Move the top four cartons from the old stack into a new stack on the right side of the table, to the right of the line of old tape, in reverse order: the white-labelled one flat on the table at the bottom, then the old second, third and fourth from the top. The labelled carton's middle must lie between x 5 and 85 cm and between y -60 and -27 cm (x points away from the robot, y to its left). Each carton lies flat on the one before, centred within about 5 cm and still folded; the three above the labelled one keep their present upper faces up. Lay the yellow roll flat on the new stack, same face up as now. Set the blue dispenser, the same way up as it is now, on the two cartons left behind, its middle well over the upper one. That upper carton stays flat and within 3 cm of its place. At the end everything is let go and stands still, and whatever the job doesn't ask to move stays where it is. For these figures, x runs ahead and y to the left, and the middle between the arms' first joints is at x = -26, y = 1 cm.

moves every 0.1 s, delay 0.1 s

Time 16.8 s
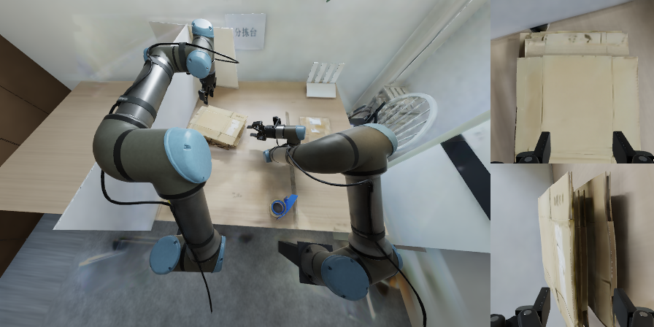C564 R498673392411532533528594484061 L446632414478597509537500593060

R455509512501494501500
R465508510
R469508510
R482505506
R492503502
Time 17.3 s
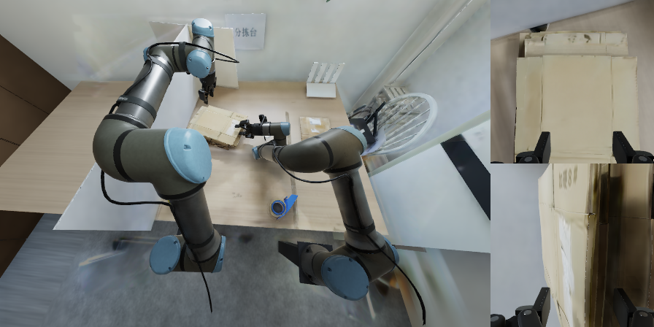C564 R480676397409531526528595487061 L446632414478597509537500593060

hold
hold
R500496500501500501460
R500493500502500503460
R500484500502500505460
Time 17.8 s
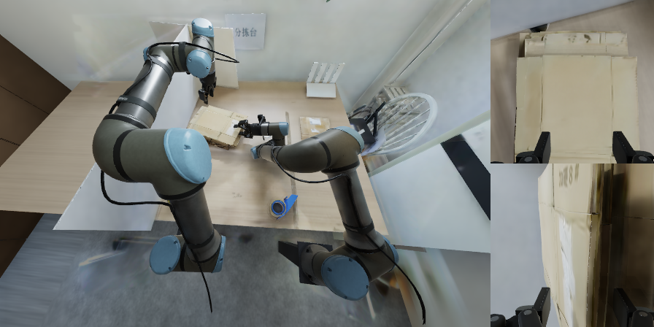C564 R479676398408530527527595488052 L446632414478597509537500593060

R500479500502500505460
R506464497502501505473
R513451495503502505480
R535449489502507505491
R551456486502511504494
